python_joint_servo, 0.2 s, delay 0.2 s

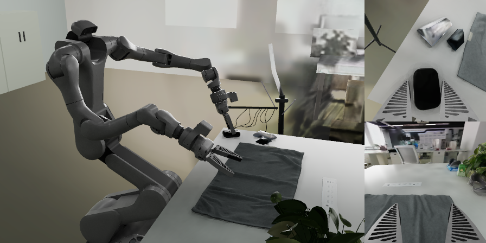R joints -68 0 1 -102 1 -54 0, 515 -233 149, 90 0 -43, -1 -100 -3, 119. L joints 44 67 44 -79 -126 49 44, 346 427 29, 41 -5 -91, 40 -89 22, 78. Base. Camera 788 -1533 811, -33 88 -34, 94 35 0
right.servo_j([-1.180, 0.004, 0.018, -1.776, 0.020, -0.937, -0.002])
right.gripper.move(0.119)
left.servo_j([0.760, 1.170, 0.772, -1.372, -2.194, 0.853, 0.762])
left.gripper.move(0.078)
base.move(0.000, 0.000, 0.000)

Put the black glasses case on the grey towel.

left.servo_j([0.760, 1.170, 0.771, -1.375, -2.198, 0.854, 0.764])
left.gripper.move(0.056)
